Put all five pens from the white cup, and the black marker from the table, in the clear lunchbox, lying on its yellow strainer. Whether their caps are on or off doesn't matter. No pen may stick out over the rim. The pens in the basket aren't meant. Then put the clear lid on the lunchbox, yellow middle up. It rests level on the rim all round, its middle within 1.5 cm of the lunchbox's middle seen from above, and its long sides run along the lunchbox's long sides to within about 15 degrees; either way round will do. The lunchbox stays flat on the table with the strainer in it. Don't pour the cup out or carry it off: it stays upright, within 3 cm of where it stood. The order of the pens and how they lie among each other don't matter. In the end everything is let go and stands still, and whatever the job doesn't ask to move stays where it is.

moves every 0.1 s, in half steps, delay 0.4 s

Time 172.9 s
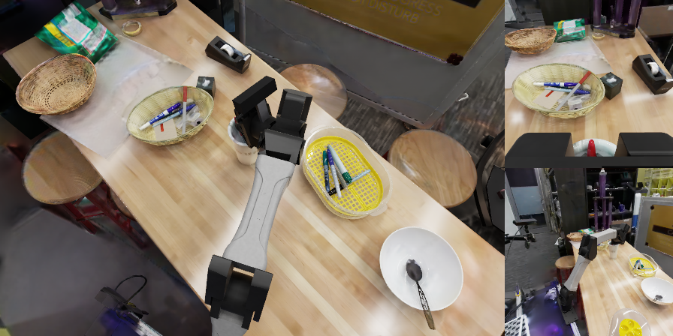C565 R487667359438542567574501568009

R502498497
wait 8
R498492499
R497486498
R495476501
R493468503498502499500
R492452509503502499500
R489448519505502499500
R482446522510502499500
R478444524513502498500
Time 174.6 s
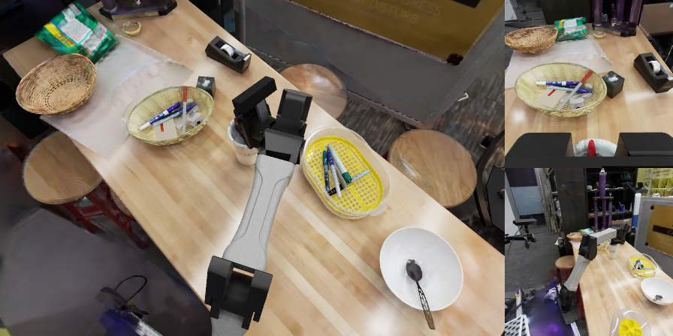C565 R486665357438543566574503568009

R477448519514502499500
R480438518520500498500
R484422511525500497500
R488394504535500496500
R491364495544500494500
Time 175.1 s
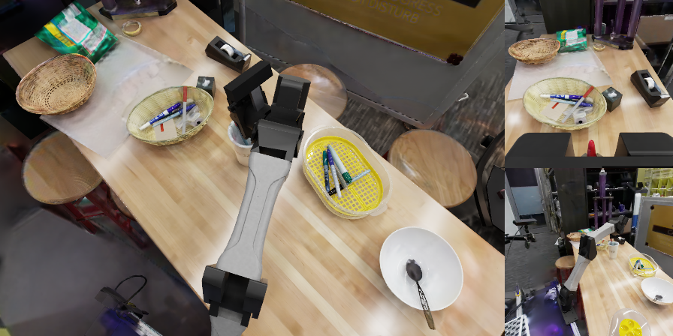C565 R484653357439541568574498568009

R491344488549500492500
R494352487549500492500
R498374487544500494500
R503422499531498495500
R504456512522498499500
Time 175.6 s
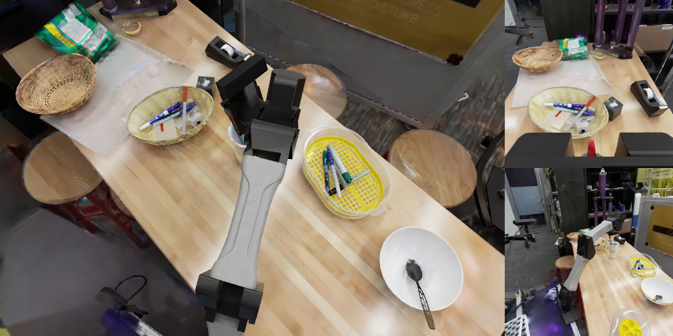C565 R481642355439535571574492567009

R506478518514498499500
R506482518513498501500
R505480515513498501500
R505480515513498501500
R504476512514498499500
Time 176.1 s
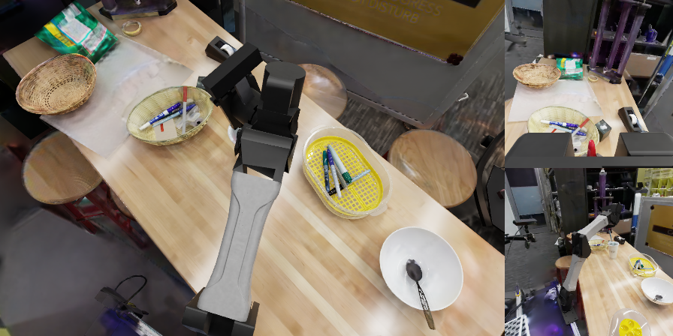C565 R480629352440527576574481565009

R504474512513498498500
R502478508511498497500
R500484507508500498500
R500492507
R500498504
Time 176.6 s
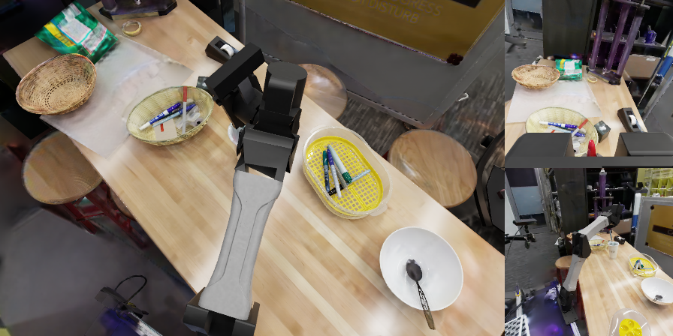C565 R481629353440525576574480565009

hold
R500506500
R498506499
R498506499
R498506499
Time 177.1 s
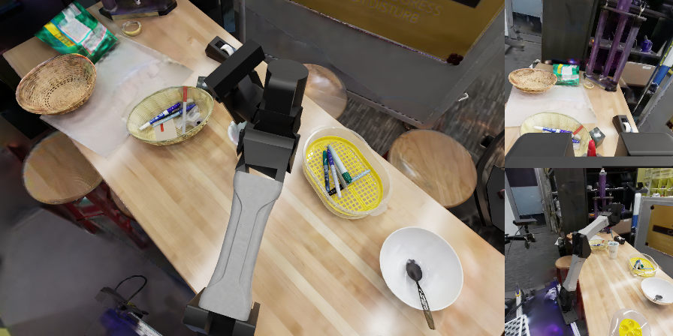C565 R481626354440522577573476564009

R501506498
R501506498
R501506498
R501504498
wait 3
R508500495496502502500
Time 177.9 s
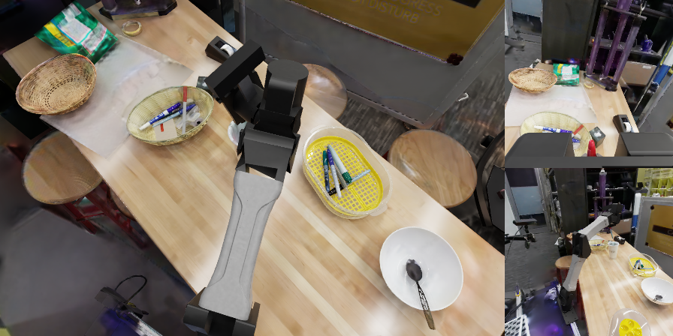C565 R481627354440522577573477564009

R515502490493504503500
R535500484492510505507
R559496480492514505500
R590492471495522504500
R609490463496526502500
R618494459497526501500
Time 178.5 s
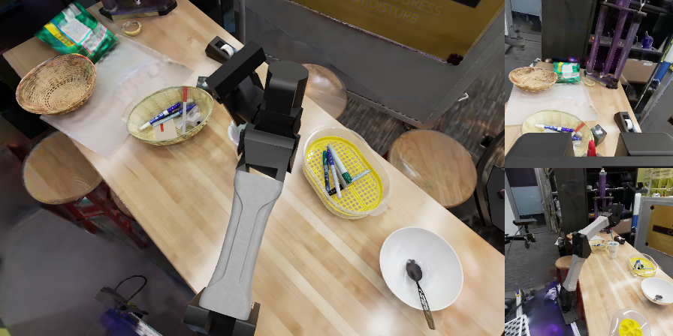C565 R482628354440524577574479564009

R622500457497526501500
R622518457495526501500
R619534458491524504500
R616540458489524503500
R616542458489524503500
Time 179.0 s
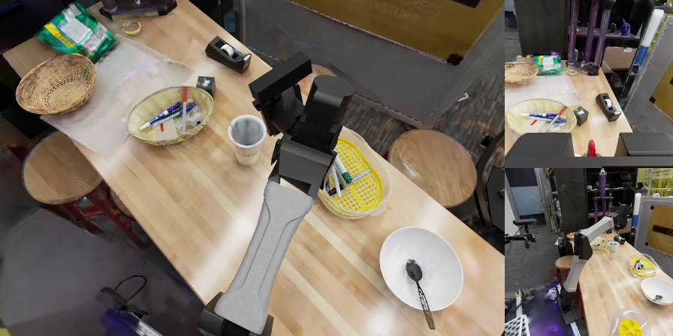C565 R505629348455526585585483550009

R619548462487524502500
R624560465486524503500
R629568468485526505500
R634570472485526505500
R626566478489524503500
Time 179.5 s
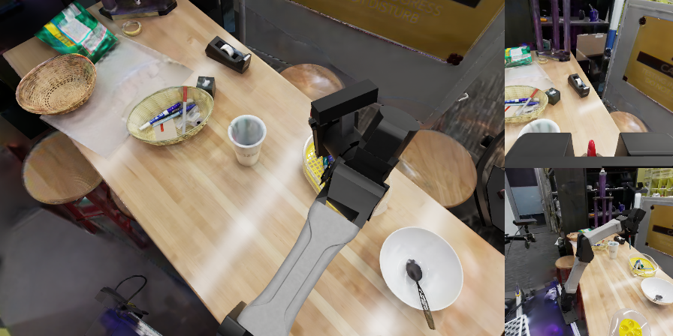C565 R529633338471530591593488533009

R619560486492520498500
R582566496494512499500
R555570510496504500500
R533578515493500503500
R525586520493498503500
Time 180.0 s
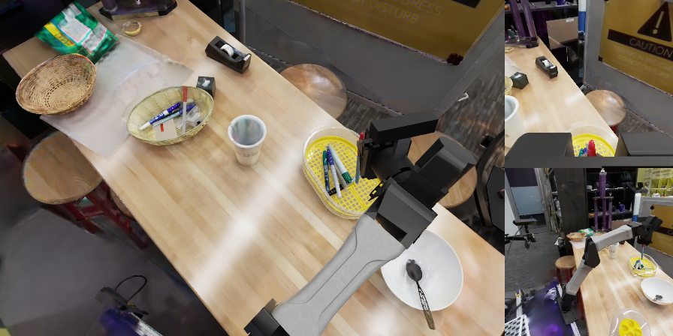C565 R554644331487537592598493516009

R526596523492500505500
R526604523490502505500
R522592537492502502500
R518580551493502500500
R509570562
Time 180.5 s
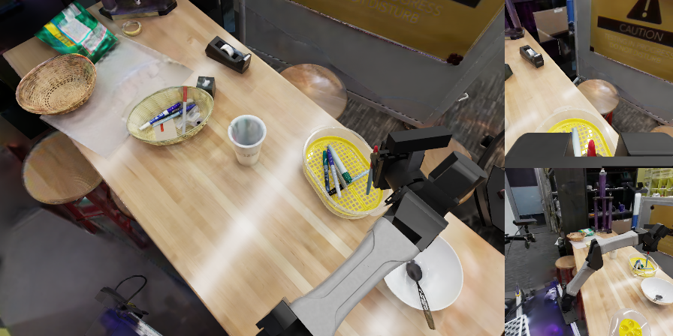C565 R560654330489540591599497513009

R502564567
R502558562499498495500
R506566553
R507574542495500497500
R507576535492500498500
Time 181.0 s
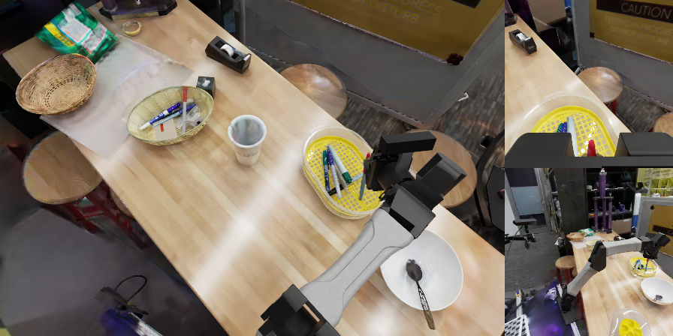C565 R561668335488545588599501512009

R508574526491500499500
R506574520490500501500
R505568515492500502500
R504558512493498503500
R504550509493498503500
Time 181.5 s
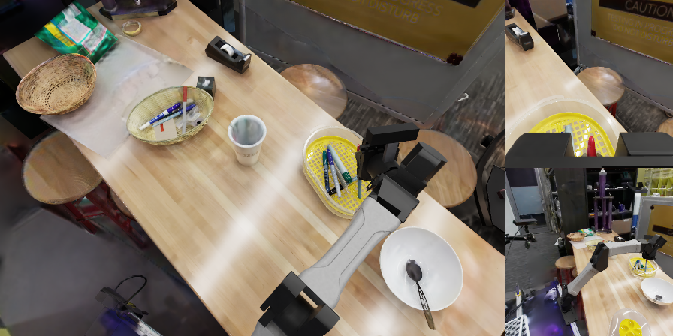C565 R560675343488547588599499514009

R504548509493498503500
R502546508493498503500
R502540508
R502536508
R500532507
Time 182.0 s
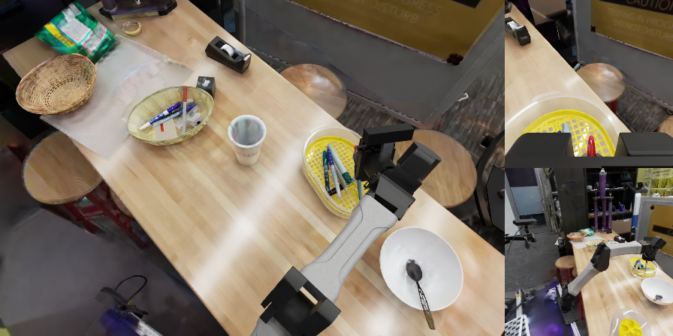C565 R560678344488548587599499513009

R500524504
R500510500
hold
R500492500
R500492500
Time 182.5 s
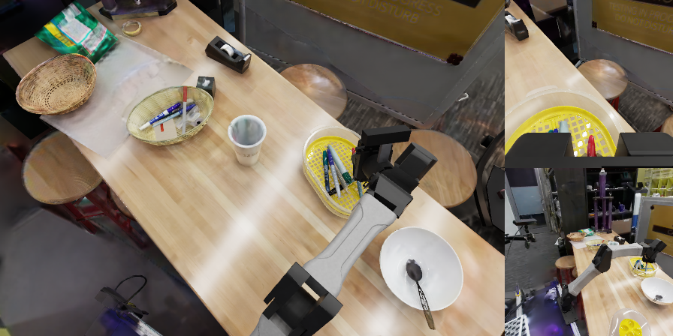C565 R560684345487550586599501514009

R500492500
R500492500
R500492500
R500492500
R500492500
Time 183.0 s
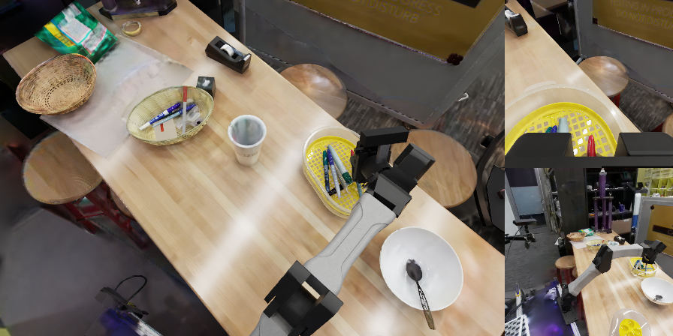C565 R560685345487551585599501514009

R500492500
R500492500
R500492500
R500492500
R500492500
R500494500
R500494500
R500494500
R500494500
R500494500503500499514
R500494500503500499514
R500494500503500499510
R497492501
R499490502
R499490502
R500492500
R500484500504500498500
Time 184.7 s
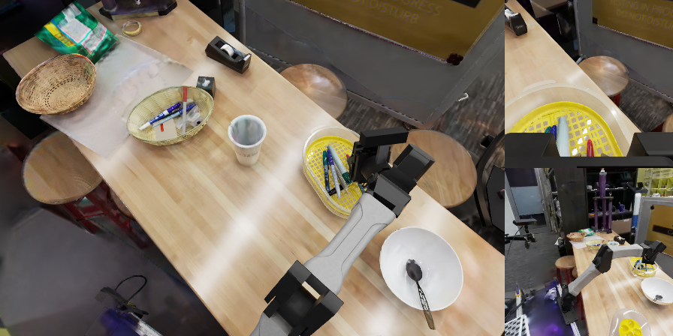C565 R560685345487551585599502514022

R499478502505498499500
R504456498509502496500
R510434495512504491500
R509412466513516489500
R511398439516526489500
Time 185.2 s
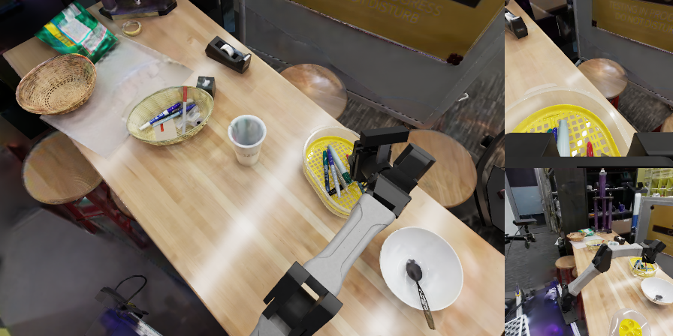C565 R560683345488549586599500514022

R507420396509540494500
R511438378505552496500
R508466364498556499500
R504486362494558506500
R501498360490558508500
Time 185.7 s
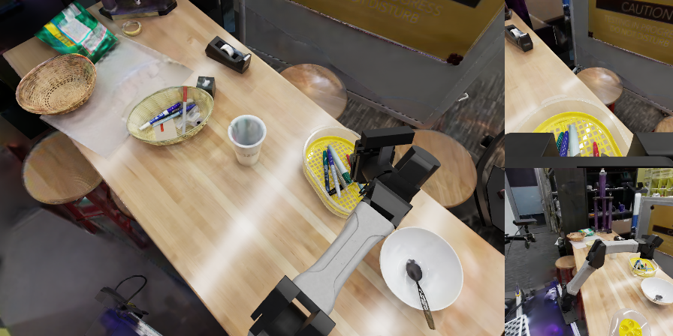C565 R557669336496544590600497506022

R497504358488558512500
R495504354488558512500
R493502353488556512500
R491510349486556515500
R489518348485558517500
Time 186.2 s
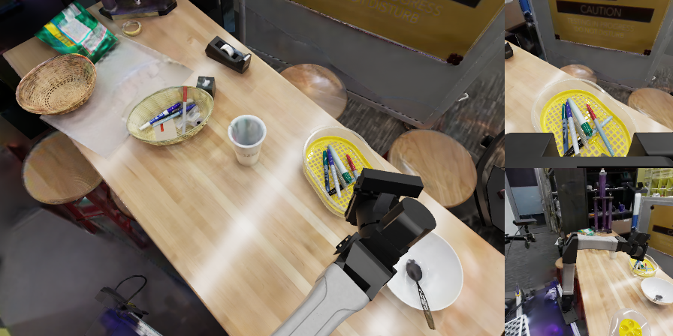C565 R552661307524545586597499474022

R490532347484558518500
R488540346485558521500
R491546345485556521500
R493548346485556521500
R493552350486554519500
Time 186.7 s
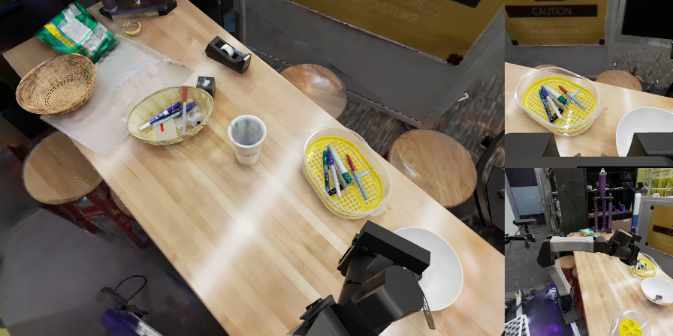C565 R550654282548545575584499446022

R493554353488552521500
R493556353489552522500
R495556354490552520500
R500550353492552516500
R506542352493552512500
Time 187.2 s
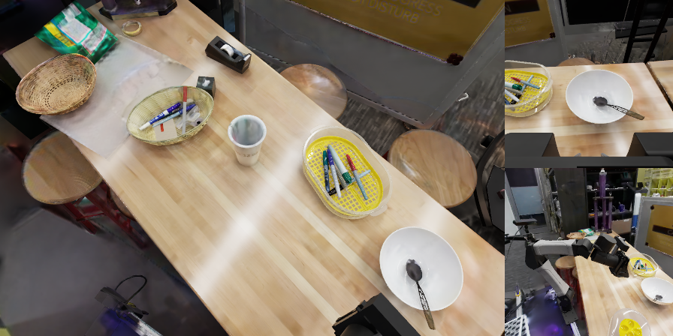C565 R548655249572548550557500418022

R519550369493546512500
R526562392494540510500
R532572435495524511500
R536574461497514510500
R529560480498506511500
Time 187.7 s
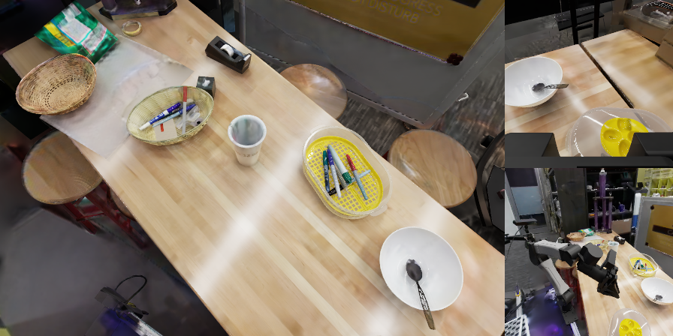C565 R550660219584551518521500402022

R518548485498504511500
R513530489498504508500
R510524487498504508500
R509524489498504508500
R506524490498504508500
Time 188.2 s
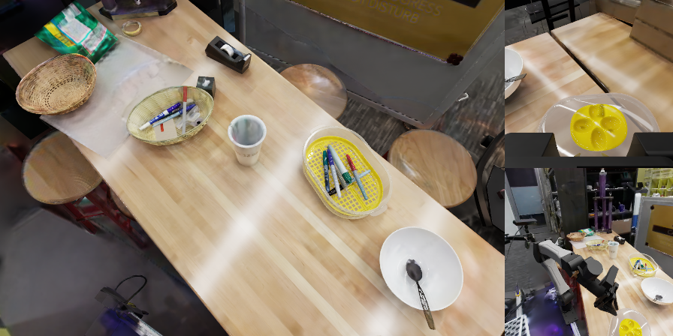C565 R553670213583555511513500401022

R506524490499504509500
R506524490498504511500
R505522491499502509500
R501514494499502506500
R499502497
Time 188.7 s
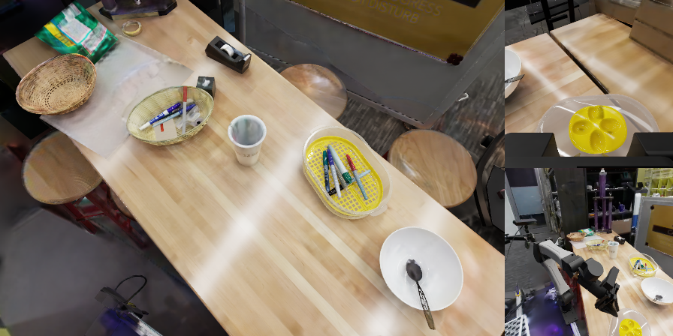C565 R553670213583555511513500401022

hold
hold
hold
hold
R504496500498498499518
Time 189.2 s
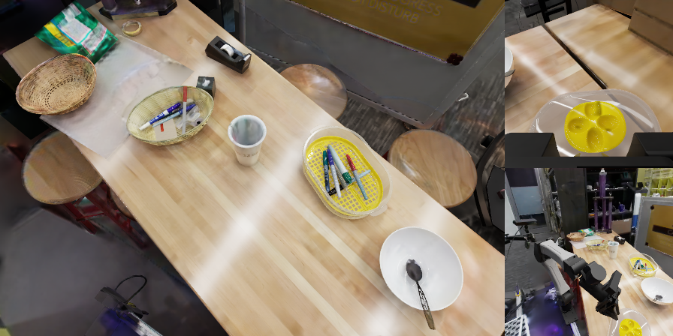C565 R554673212581558510512500401022

R509494501499496497518
R512492500498496496508
R516492500498496496500
R523492500499494495500
R525490501499494495500
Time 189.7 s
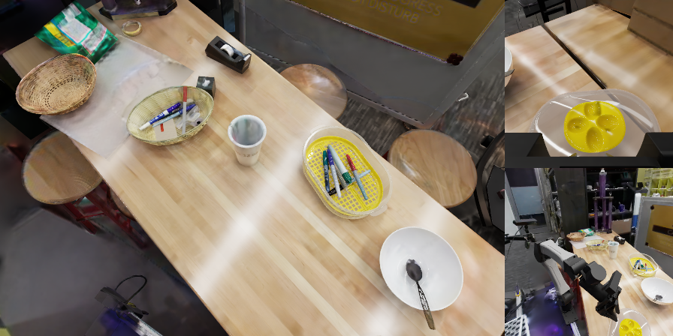C565 R554673211581558509512500401043

R528488500500494493500
R528484503500494493500
R528480503499494490500
R530480504499492490500
R530480504499492490500
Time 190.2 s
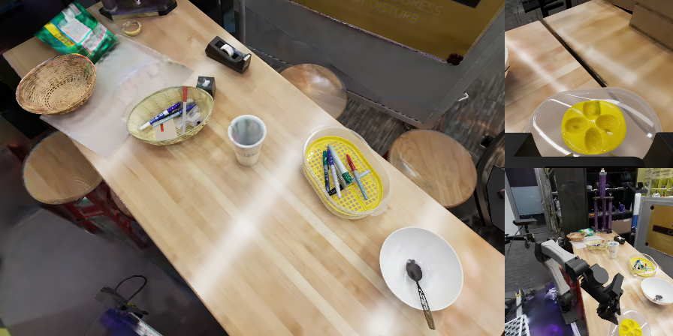C565 R556676211579560510512500401040

R530480504499492490500
R530480504499492490500
R532480505499492490500
R532480505501492491500
R532480505501492491500
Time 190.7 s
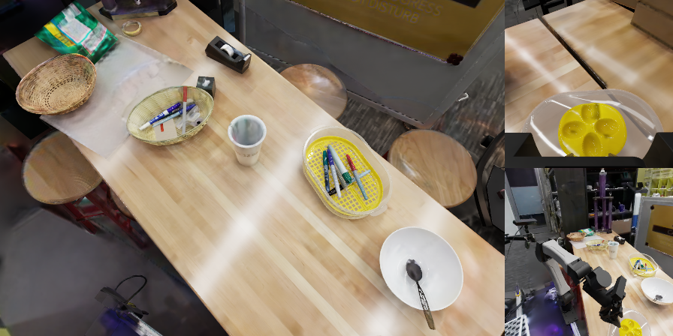C565 R558677211579561510513500401040

R532480505501492491500
R529480506499492490500
R532480505499492490500
R532482505501492491500
R531482507500492493500
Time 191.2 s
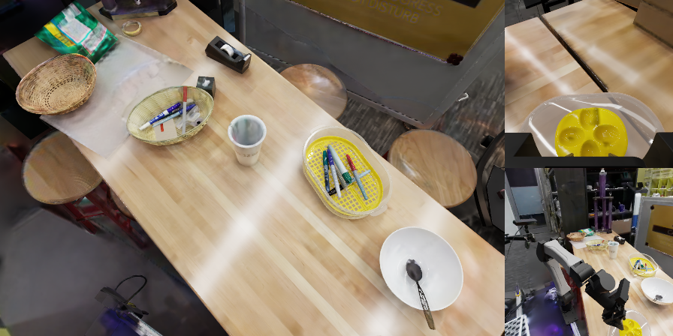C565 R561679211578561512515500401040

R529484506500492493500
R529486506500492493500
R527488505500492493500
R526490507501492491500
R526490507501494491500
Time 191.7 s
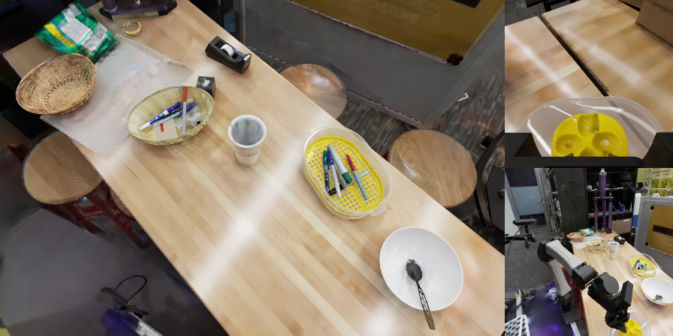C565 R564680210578562513516500401040

R524488507501494491500
R522494506500494493500
R519498507501494494500
R519502507501494494500
R516504508501494494500
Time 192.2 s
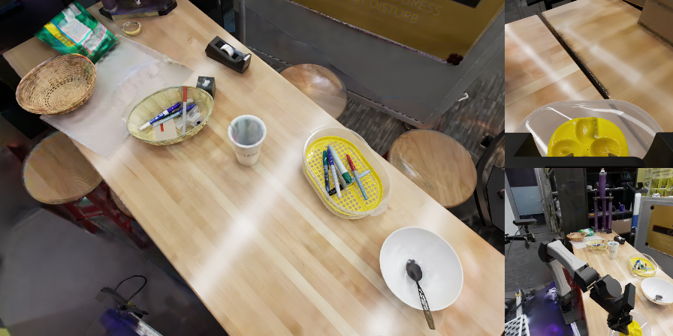C565 R566681210577562513517499402040

R514510508500494496500
R511514509502494497500
R506520509
R505522510
R504522509
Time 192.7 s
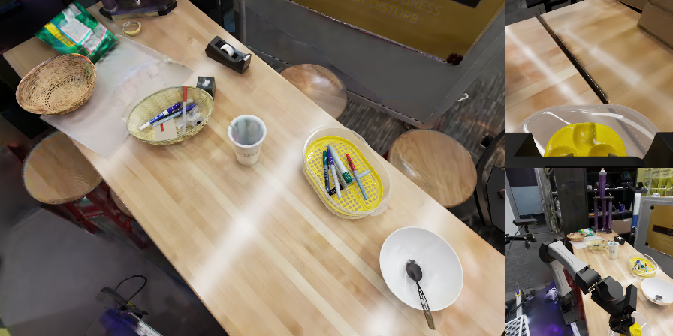C565 R568682210579560513517499402040

R501528510
R497534510502496504500
R491538511502496508500
R500500500500500500500
R500500500
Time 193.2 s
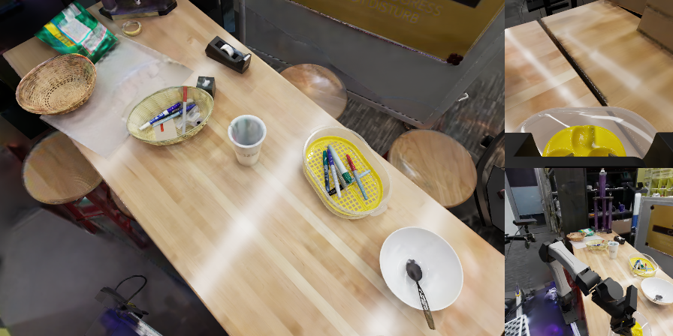C565 R569682210580558514518498402040

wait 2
R492504505501498505500
R486508508503496514500
R485504510503496514500
R484502511505496515500
R492502509502496508500
R499500509502498501500
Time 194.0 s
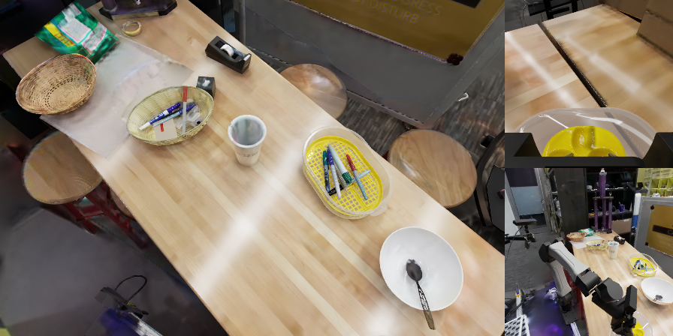C565 R570682210581557514518498402040

R502504508
R500508507
R498512508502496501500
R498516508
R498514508
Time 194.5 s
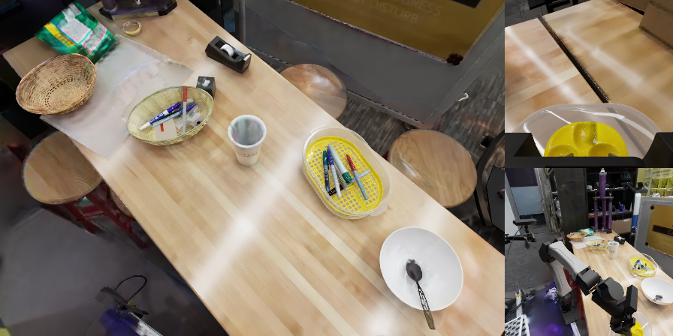C565 R569683210579560515519499402040

R498514508
R495514509
R495514509
R495516509
R495514509
R493514508
R491514506500498507500
R491514506500498507500
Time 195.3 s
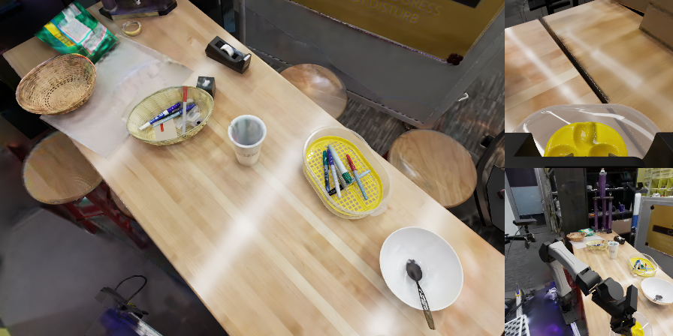C565 R569683210580559515519499402040

R489514507502498508500
R487514506501498510500
R488506504501498510500
R489500503503500511500
R493492503501500510500
R499486502502502508500
R506484506
R512478507499504497500
R515474507499502495500
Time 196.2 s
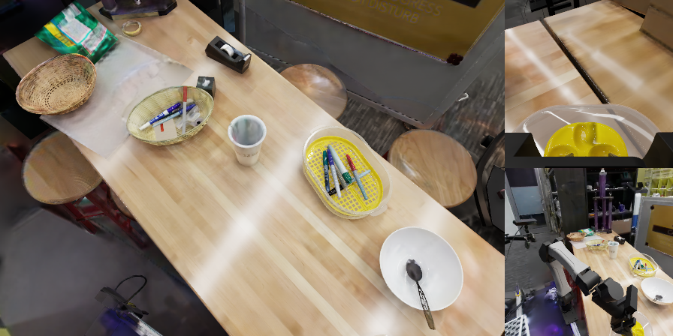C565 R569683211579560515520500402040

R515474507500502493500
R515472498500504493500
R515472498500504493500
R515472498500504493500
R515472498500504493500
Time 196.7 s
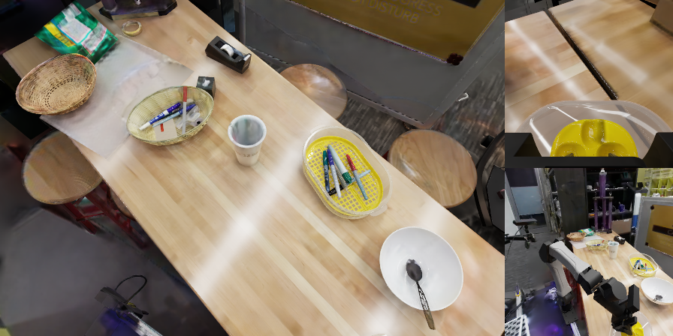C565 R568684213576563517522501402040

R515472498501504494500
R515472498502504492500
R515472495501504491500
R515474495501504491500
R513478494500502493500
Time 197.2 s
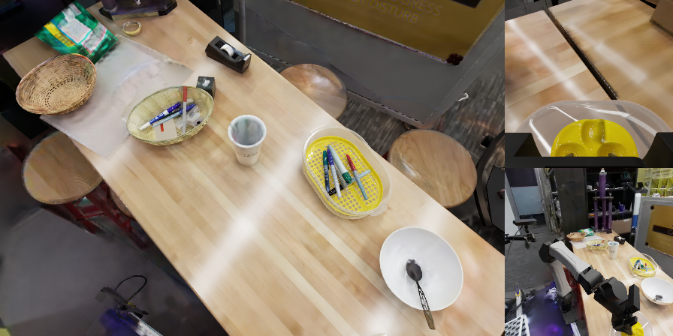C565 R568684213576563517522500402040

R510482495499502495500
R508490495
R502498497
hold
hold
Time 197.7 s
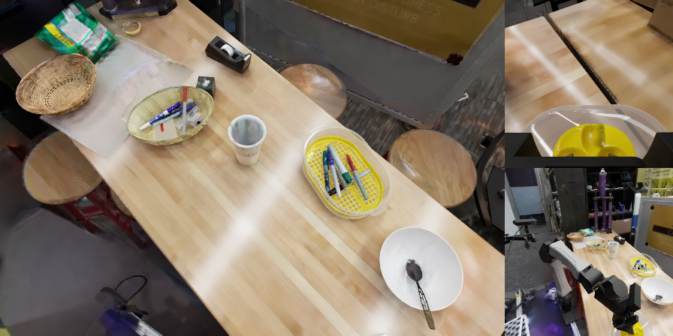C565 R569682213577562517520501402040

R504500498499500497500
R507500497499500495500
R507504497
R504510498
R500518500
R496526500
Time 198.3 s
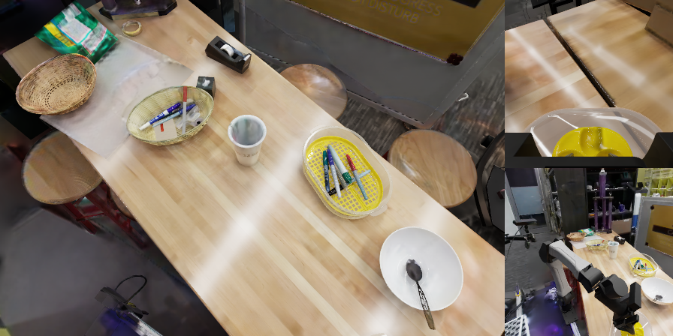C565 R570681213578561516520500402040

R493530500
R493532500
R493532500
R493532500
R493532500
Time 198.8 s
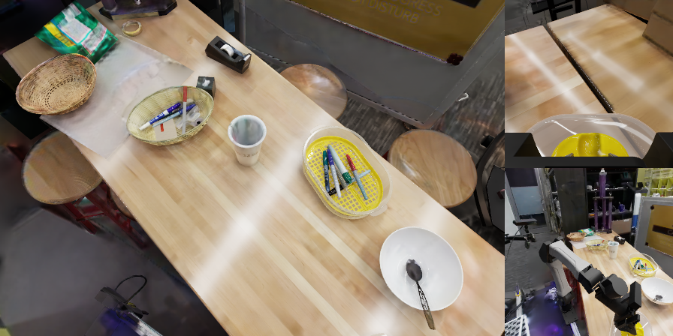C565 R571680213580559516520499402040

R493532500
R492532502
R489536503
R487534502500500504500
R490528501
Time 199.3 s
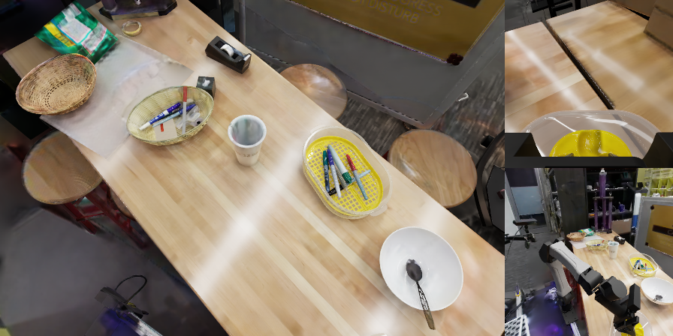C565 R571683213580558515520499402040

R487528502500500507500
R485528502499500509500
R485528502499500509500
R485528502499500509500
R500500500500500500500
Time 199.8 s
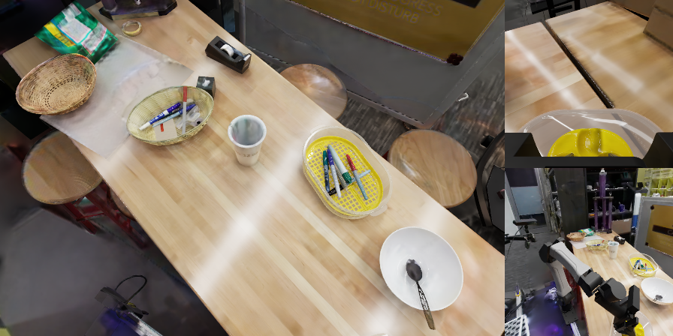C565 R571684213581557515520499402040

hold
hold
hold
R500502500500500500461
R500500500500500500461
R498502499500500500475
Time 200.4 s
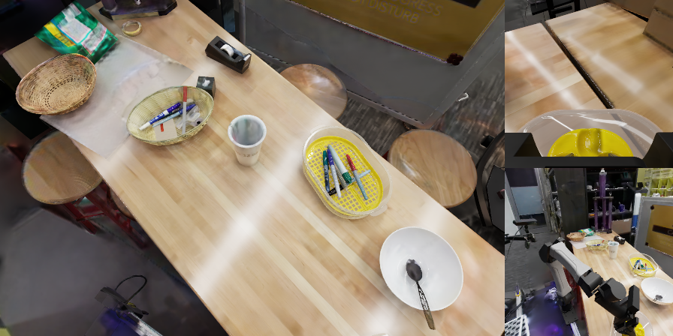C565 R572684213581557515519498402040

R498502499500500500481
R498502499500500500481
R498502499499500502481
hold
hold
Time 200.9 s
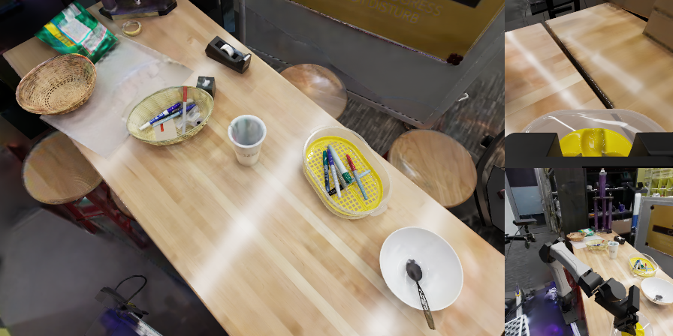C565 R572684213581557515519498402020

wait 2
R492500502501500505490
R484500504503500511490
R481482505502498515490
R476464504504498521490
R481430505503498518490
R488400504503498514490
R496372502501500505490
R498358499500504500490
R493374531499502497490
R485396563499502497490
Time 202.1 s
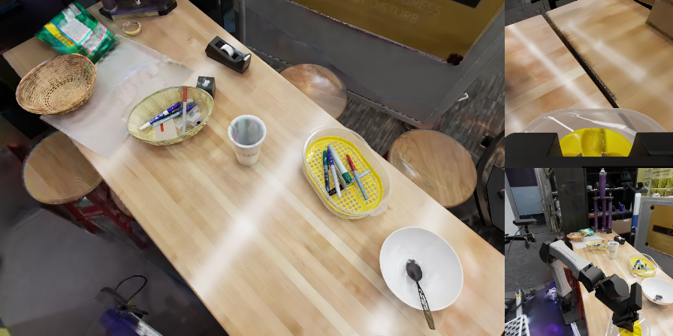C565 R569677213574565516519502402020

R477436608502498497490
R474460627503498495490
R468474630504500493490
R464472628503502490490
R464474625503502490490
